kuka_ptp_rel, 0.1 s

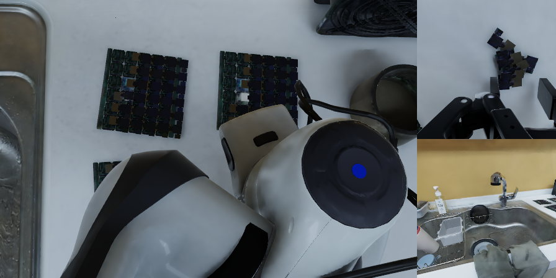R joints -31 22 -3 -113 3 135 -100, 509 -338 26, 0 0 -100, -90 44 0, 42. Camera 453 -208 699, 23 -13 -97, -3 -99 12

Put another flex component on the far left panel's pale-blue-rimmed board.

PTP_REL {A1 0.00, A2 0.11, A3 0.01, A4 0.01, A5 0.01, A6 0.10, A7 0.00}
GRIP(41.1)
